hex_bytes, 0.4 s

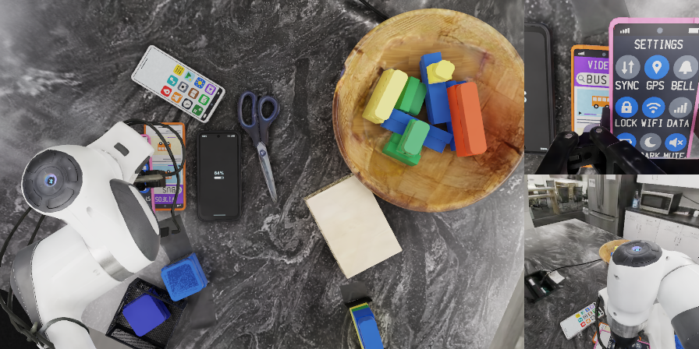R -227 901 -21, 0 100 -3, -100 0 -6, 76. Camera 972, 0 100 -1, 100 0 0

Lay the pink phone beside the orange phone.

79C9378E080F80285098C
